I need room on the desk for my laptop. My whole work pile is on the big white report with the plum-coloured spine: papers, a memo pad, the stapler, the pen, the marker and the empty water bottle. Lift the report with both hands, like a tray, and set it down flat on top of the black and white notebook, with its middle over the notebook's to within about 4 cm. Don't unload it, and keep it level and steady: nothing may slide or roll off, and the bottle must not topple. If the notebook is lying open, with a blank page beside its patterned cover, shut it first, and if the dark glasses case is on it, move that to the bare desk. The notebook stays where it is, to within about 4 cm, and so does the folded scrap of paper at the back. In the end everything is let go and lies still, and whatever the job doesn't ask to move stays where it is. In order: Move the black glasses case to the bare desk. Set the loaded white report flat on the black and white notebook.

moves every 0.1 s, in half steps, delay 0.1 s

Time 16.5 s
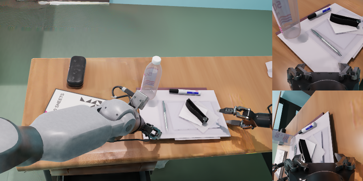C549 R601711402426554542561579506088e683620300 L538718389545578544577491437090e446617301

R466474496503494507500 L540486489500506492500
R466474496503494507500 L540486489501506494500
R468474497503496507500 L542486489501506494500
R468474497503496507500 L542486489499506494500
R466474496502494509500 L540486489500508492500
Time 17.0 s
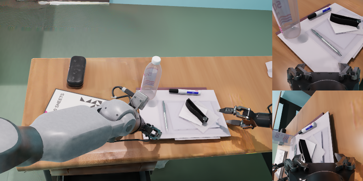C549 R601710402426554542561579506088e683620300 L538718389545578544577491437090e445617301

R466474496502494509500 L539486491502508492500
R466474496502494509500 L539486491501506494500
R464472498502494509500 L537488490499506494500
R464472498503494507500 L538488488499506494500
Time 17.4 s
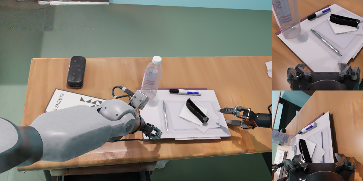C549 R601711402426554541561579506088e683620300 L538718389545578544577491437090e445617301

R466472498503494507500 L540488489499506494500
R462470497503494507500 L538486488499506494500
R458468496503496507500 L536484488501506494500
R448462494504496509500 L529478488501506494500
R441458490504494509500 L524474487501506494500
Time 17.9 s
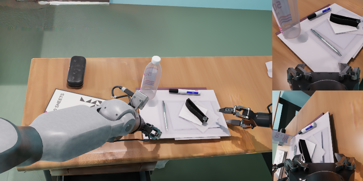C549 R600710402427553542561579506088e683620299 L537718389545578544577491437090e445617300

R431454488502494509500 L516472483501508494500
R425450487504494509500 L513470480502508492500
R415448486504492509500 L503470478502508492500
R409448483502492509500 L498470475501508494500
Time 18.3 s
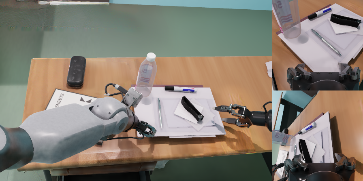C549 R594706401427553543561579506088e683621299 L530714389545577546577492437090e441614296

R401448483504492507500 L489468475499508494500e482470473
R396448480504492507500 L484470474499508494500e480470471
R388452478502492509500 L475472476501508494500
R385454475502492509500 L473474475499508494500
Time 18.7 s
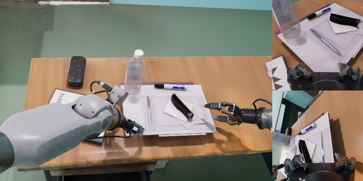C549 R582703400427553544561579507088e682621302 L518710387544577546577493437090e436610289

R385460473502492509500 L473480475500508492500
R386464471502490509500 L473484475500508492500
R384466467502490509500 L472486479499506494500
R386468467502490509500 L473486482501506494500
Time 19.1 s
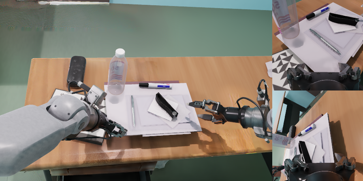C549 R567701400427552545561579507088e680621310 L504709384544577545578493437091e431608281

R385470465500490508500 L473486482502508492500
R385470463501490506500 L472486481502508492500
R387468464503490507500 L473486483502508492500
R387470464502490509500 L475486484500508492500
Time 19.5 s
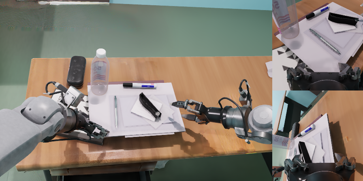C549 R552701398427552545561579507088e675621321 L489709382544577546578493437091e427607273

R388470462500490508500 L475488484500508492500
R390472460501490506500 L477486484501508494507
R391470458501488506500 L477486484502508492500
R390470460503488507500 L477486484502510492500e487514475
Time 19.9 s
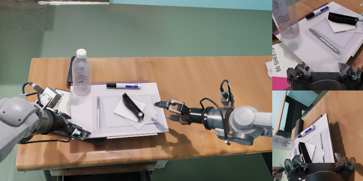C549 R537701396427552545561579507088e667621334 L474709379544577546578493438091e425607267

R390468460503490507500 L476486486502510492500e489516477
R392468463502490509500 L480486487502508492500
R396468463502490509500 L482488490502508492500
R399470466503490507500 L486490489500510492500
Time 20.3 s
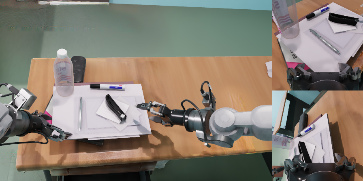C549 R523702393427552544561579507088e657622346 L459709377543577546578494438091e423609262

R406472470503490507500 L494492490502510492500
R412472471504490507500 L500496490502510492500e495516495
R422474474504490507500 L511500488500510492500
R429472477504492509500 L518498494500510490500
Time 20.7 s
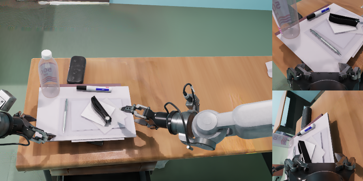C549 R511704390427553543561579507088e647623354 L448711375543578546578494438091e422610260

R437472481504492509500 L525496498502510490500
R441474480502492509500 L530498497502510492500
R449470482504492509500 L538498496500510492500
R455468481504492509500 L544498496500510492500
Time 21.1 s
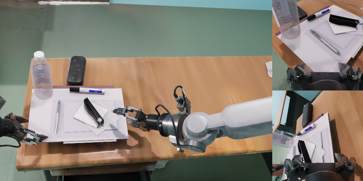C549 R506706390427553543561579507088e642625358 L443712375543577547578494438091e421612259

R460468485504492509500 L550502497500510492500
R464470486504492509500 L552504498500512492500
R464468486504492509500 L552504498500512492500
R464466488504492509500 L552502498500510492500
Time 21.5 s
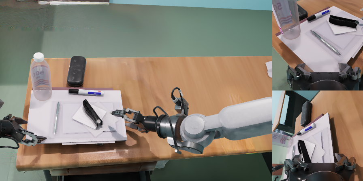C549 R506708389427553543562578507088e641625358 L443713374544577547578494438091e421612260

R464464486506492510500 L552500498499510494500
R464464486504492509500 L554498498499510494500
R465462484504492511500 L554496498500510492500
R465462484504492511500 L554496498500510492500
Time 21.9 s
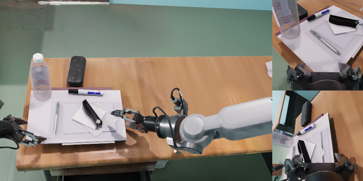C549 R506708390427553544562578507088e640626359 L443714374543577547578494438091e421613260

R467462484504492509500 L554496498500510492500
R467462484504492509500 L554494498500510492500
R467462484504492509500 L554494498500510492500
R467462484504492509500 L554494498500510492500
R467462484504492509500 L554496498500510492500
R467462484504492509500 L554498498500510490500
R465462484504492509500 L554500498500510490500
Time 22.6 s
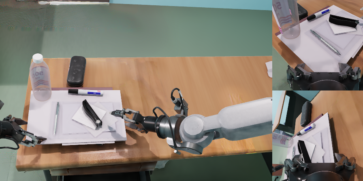C549 R506708390427553544562578507088e640626359 L443714374544576547578494438091e421613260

R465462484504492509500 L554502498500510490500
R467462484504492509500 L553500500501510488500
R467462484504492509500 L553500500501510488500
R467464484504492509500 L553498500500510490500
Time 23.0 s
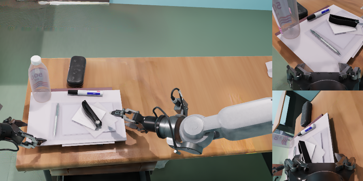C549 R506708390427553544562578508088e640626359 L443716374545575548578492438091e421614260

R467464484502492509500 L555496501500512492500
R475470486502492509500 L545492502500512492500
R480476487502492509500 L534492502502510492500
R488482491504492509500 L524494502502510492500
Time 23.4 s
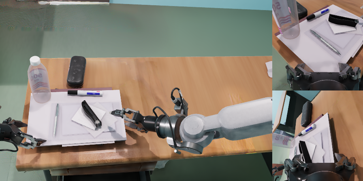C549 R506708390426552543561579508088e641626358 L443716374547575547577491437091e421615261

R495490495503494507500 L516494502499508494500
R502496499501496506500 L505494503501506496500
R508502502 L495496503
R518502504e509486496 L489494502
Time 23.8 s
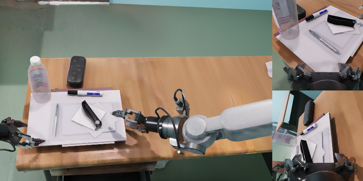C549 R506708389423549541558581511088e643626357 L442716374550573546575489434089e422616262

R523498507e512482493 L483492502
R522486509 L482486500
R521482507 L482480500500500500514
R521480507 L480474499
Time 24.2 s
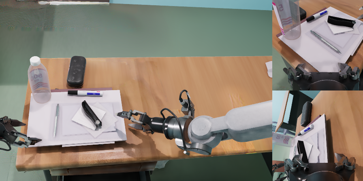C549 R512709390424550541558581510088e646624355 L439713373551573545574489434088e422615262

R513484505 L484482500
R521468505 L476466498
R535450508 L468446497
R539442511 L461432499
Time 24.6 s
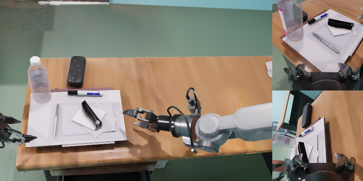C549 R517703391423549541557581511088e652622351 L435706373551573545574488434088e421613261

R533446508 L467434499e496488483
R518464504 L482460500e496498489
R505482505 L492482506
R501494502
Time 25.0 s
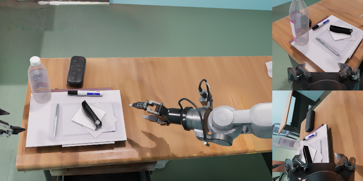C549 R521697391423549541557581511088e658620345 L431698372551573546575489434088e421611258

R501496504
R501496504
R501496502
hold
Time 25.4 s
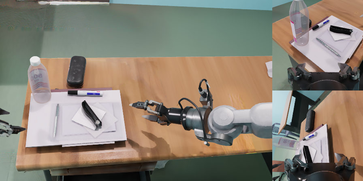C549 R521697391423549541557581511088e659620345 L431698373551573546575489434088e421611258

hold
hold
hold
hold
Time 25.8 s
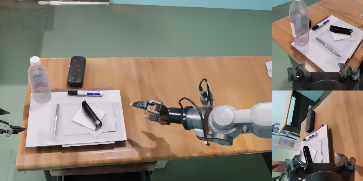C549 R521697392423549541557581511088e659620345 L431698373551573546575489434088e421611258

hold
hold
hold
hold
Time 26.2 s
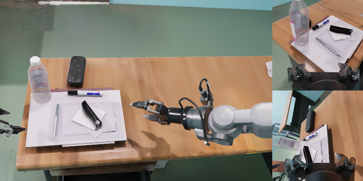C549 R521697392423549541557581511088e659620345 L431698373551573545575489434088e421611258

hold
hold
hold
hold
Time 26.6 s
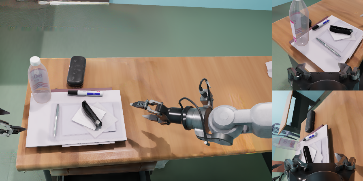C549 R521697392423549541557581511088e659620345 L431698373551573545575489434088e421611258

done
